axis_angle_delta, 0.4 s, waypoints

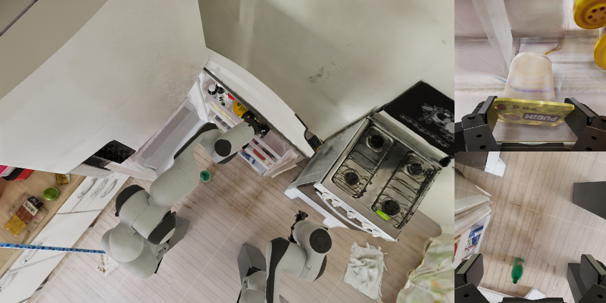R 337 -293 315, 3 1 -100, -100 0 -3, 85. L 741 -9 300, 70 -31 -64, 41 91 0, 59. Camera 339 8 1475, 17 7 -98, 36 -93 0

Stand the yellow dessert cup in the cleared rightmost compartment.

left position: -1.3 0.8 -0.3; rotation: 0.37 0.90 0.24 2.4; gripper: 1.9
